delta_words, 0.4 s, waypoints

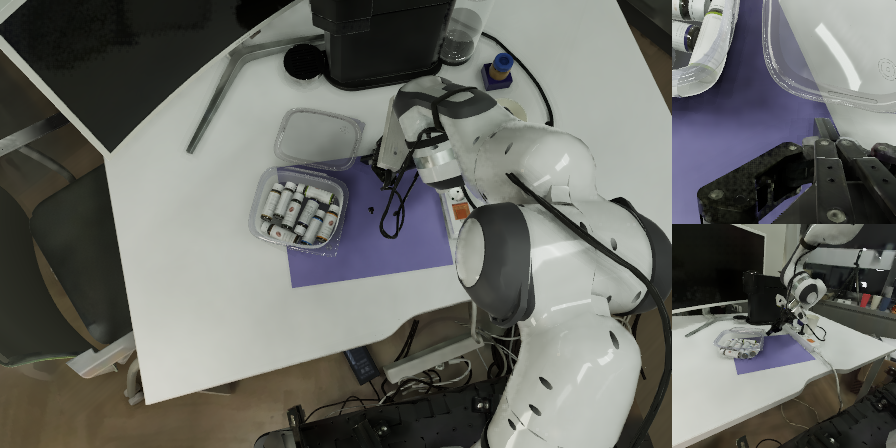R 66 1133 478, -63 76 16, 21 -3 98, 0. Camera 1163, 0 96 29, 100 0 0

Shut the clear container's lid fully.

R left 5 down 5 near 6 tipnear 1 tipleft 1 open 1
